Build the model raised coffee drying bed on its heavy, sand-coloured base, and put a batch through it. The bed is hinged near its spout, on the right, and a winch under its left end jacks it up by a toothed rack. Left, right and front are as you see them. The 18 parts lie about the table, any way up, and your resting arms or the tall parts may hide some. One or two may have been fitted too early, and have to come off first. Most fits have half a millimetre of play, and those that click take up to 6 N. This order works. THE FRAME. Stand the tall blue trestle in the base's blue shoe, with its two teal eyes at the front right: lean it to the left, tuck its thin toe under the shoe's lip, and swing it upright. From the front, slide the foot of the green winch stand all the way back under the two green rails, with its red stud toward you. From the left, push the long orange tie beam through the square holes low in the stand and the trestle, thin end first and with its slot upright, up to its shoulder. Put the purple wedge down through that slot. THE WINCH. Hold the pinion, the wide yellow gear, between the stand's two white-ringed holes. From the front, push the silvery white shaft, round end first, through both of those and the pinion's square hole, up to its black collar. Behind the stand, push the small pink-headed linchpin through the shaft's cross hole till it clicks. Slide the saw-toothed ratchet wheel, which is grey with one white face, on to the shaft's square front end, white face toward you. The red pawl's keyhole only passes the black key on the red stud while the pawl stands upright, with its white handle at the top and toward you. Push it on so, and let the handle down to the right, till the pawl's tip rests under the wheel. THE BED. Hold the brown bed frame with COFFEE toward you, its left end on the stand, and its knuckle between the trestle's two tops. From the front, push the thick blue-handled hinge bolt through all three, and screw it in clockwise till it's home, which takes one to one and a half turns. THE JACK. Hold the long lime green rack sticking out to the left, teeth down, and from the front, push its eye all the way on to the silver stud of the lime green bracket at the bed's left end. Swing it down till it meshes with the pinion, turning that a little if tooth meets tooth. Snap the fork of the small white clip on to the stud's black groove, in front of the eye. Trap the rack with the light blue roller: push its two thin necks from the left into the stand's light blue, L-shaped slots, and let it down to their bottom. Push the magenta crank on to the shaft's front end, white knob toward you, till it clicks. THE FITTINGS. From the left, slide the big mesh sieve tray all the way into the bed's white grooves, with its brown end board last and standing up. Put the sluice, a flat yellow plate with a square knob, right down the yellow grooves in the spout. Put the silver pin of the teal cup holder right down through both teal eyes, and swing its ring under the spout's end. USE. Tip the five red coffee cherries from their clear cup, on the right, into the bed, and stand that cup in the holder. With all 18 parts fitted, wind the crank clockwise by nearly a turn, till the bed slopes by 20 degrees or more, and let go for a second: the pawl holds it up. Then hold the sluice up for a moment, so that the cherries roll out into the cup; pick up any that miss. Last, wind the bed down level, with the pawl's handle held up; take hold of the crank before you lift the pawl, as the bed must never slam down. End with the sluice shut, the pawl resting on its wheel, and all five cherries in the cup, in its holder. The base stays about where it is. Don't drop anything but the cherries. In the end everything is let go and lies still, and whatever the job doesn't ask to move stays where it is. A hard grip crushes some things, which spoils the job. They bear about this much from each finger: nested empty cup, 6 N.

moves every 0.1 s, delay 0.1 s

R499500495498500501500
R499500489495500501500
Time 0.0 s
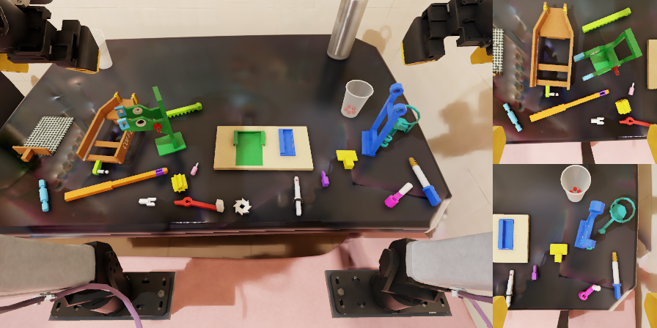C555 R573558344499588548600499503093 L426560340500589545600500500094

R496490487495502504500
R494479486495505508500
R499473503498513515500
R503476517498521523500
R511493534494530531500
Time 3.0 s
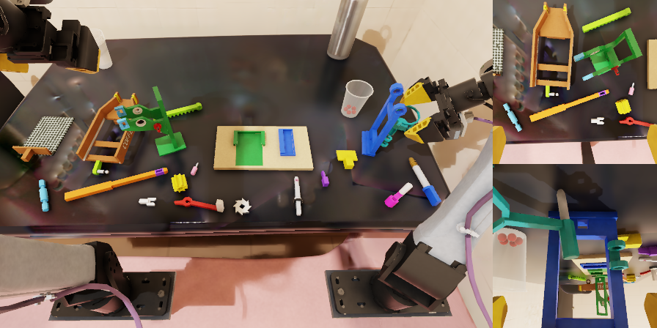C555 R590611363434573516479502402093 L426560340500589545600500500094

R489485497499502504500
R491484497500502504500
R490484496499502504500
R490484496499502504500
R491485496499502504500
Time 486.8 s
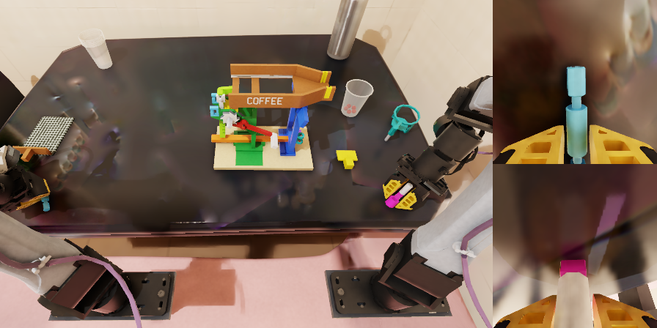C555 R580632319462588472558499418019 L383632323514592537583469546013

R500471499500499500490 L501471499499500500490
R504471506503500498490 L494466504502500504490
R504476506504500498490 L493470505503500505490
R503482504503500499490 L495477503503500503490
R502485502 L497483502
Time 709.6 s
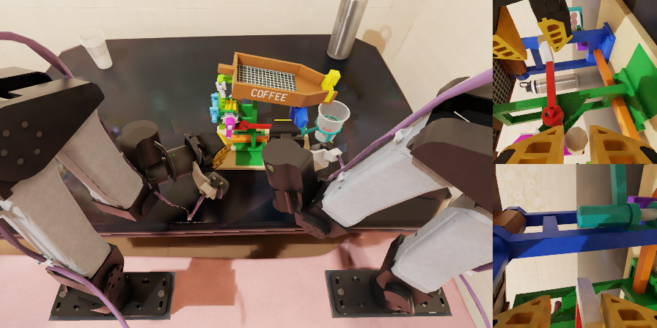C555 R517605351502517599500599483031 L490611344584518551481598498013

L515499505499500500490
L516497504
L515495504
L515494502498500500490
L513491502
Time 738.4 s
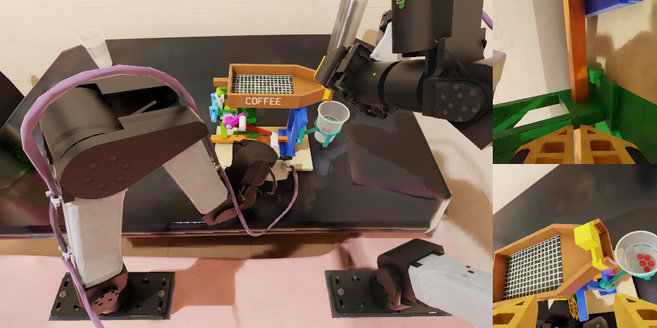C555 R537570347477557579585551489050 L501624355512535593494594466000

L494503471498495502500
L491503461495497506540
L486503455494498510540
L486491455493499512526
L486484459493499513500
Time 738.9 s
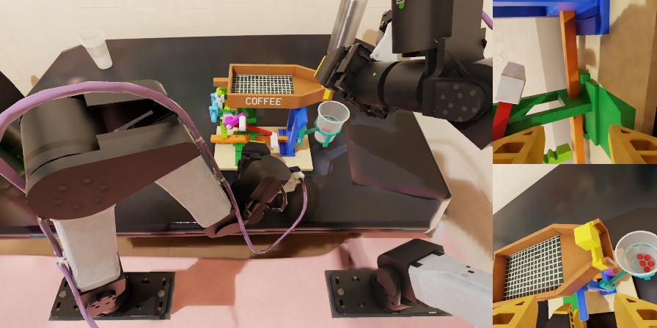C555 R537570347477557579585551489050 L505621344513536592493593464039

L487467466494499511500
L489453472496499508500
L489450476496501507500
L486455478495502507500
L479470479492505510500
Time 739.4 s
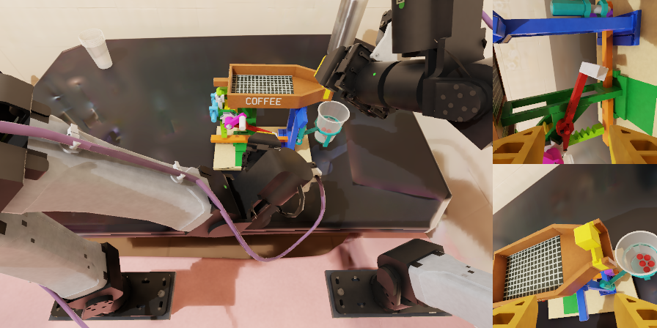C555 R537570347477557579585551489050 L507599336517537591494593463040

L477479480489508511500
L476485483487512508500
L476486486486514505500
L477495490486517504500
L482502489486520504500
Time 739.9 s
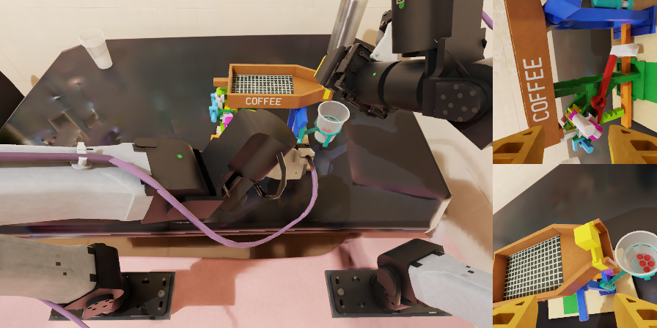C555 R537570347477557579585551489050 L500586334526544586492590456040

L487509489487523503500
L489514488488525502500
L492517486492529500500
L496520482494533499500
L494519482499534497500
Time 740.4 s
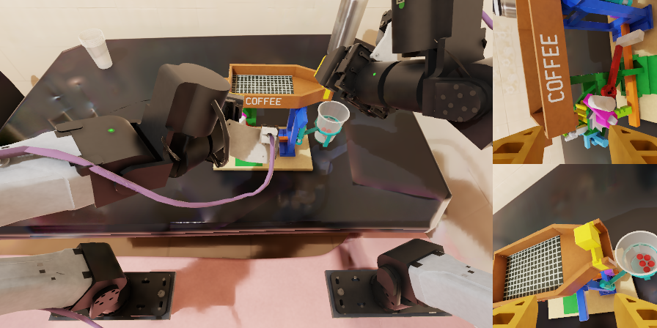C555 R537570347477557579585551489050 L493585337544549575486586452040

L493513484503533495500
L490510485505527495500
L491509484506523495500
L495509483504518496500
L496510484502513497500
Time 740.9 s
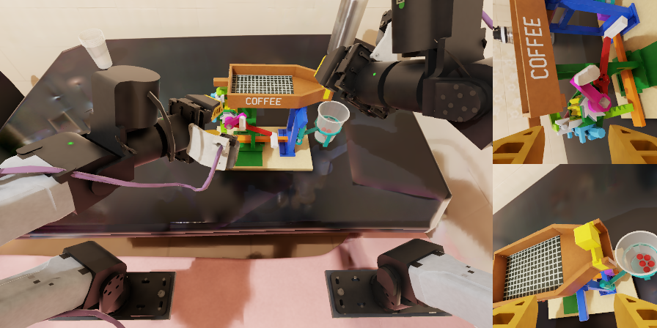C555 R537570347477557579585551489050 L484587339560543567482590460040

L502509484500511498500
L505509484499509499500
L505511485498507500500
L504512485497506500500
L504512486497505500500
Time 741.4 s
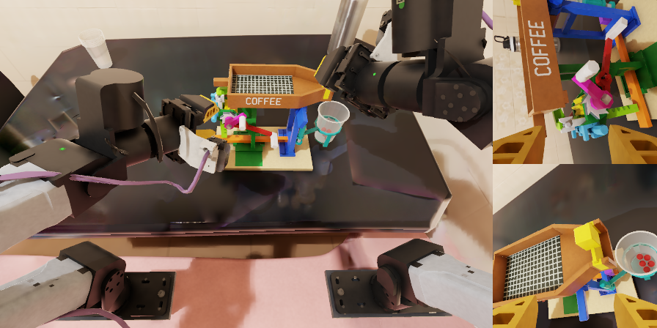C555 R537570347477557579585551489050 L483587339564540566481591463040

L503512486497505500500
L503510488497504500500
L502507492498503500500
L501505495
L501505497
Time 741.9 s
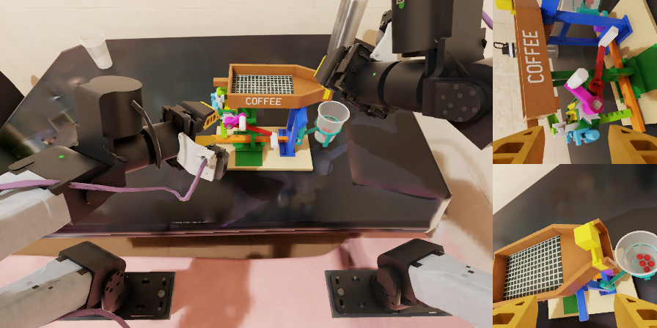C555 R537570347477557579585551489050 L484589336567540563480591463040

L500504498
L500504499
L500503499
L500502499
L500502499
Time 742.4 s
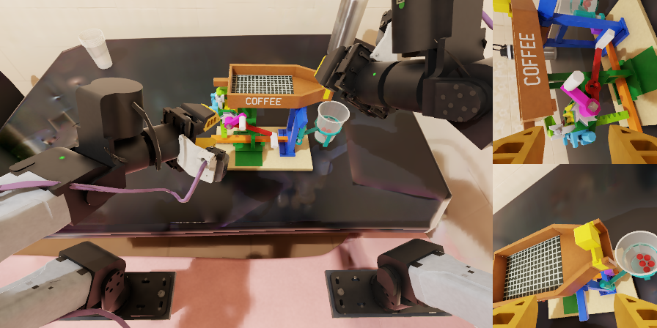C555 R537570347477557579585551489050 L484589335567541562480591463040

hold
hold
hold
hold
hold
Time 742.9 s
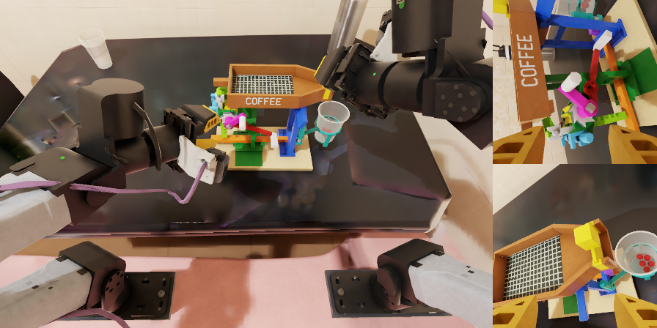C555 R537570347477557579585551489050 L484590335567541562480590462040

hold
hold
hold
hold
hold
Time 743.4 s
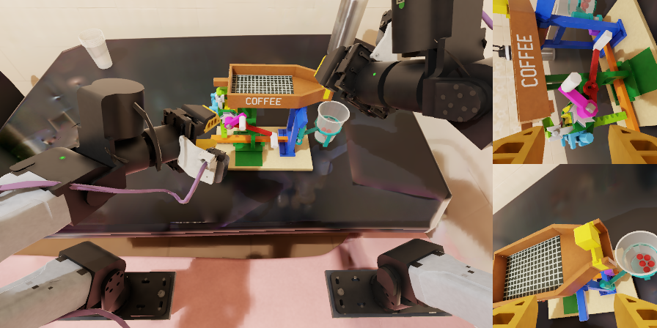C555 R537570347477557579585551489050 L484590335567541562480590462040

hold
hold
hold
hold
hold
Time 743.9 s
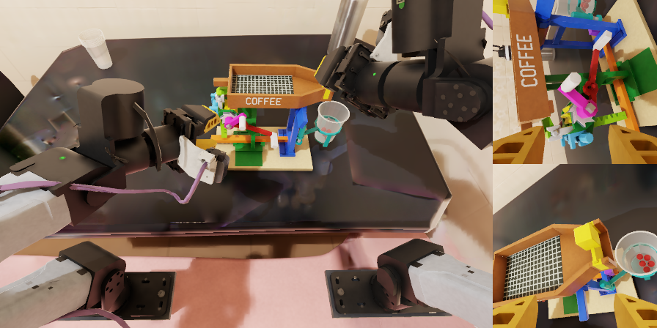C555 R537570347477557579585551489050 L484590335567541562480590462040

done
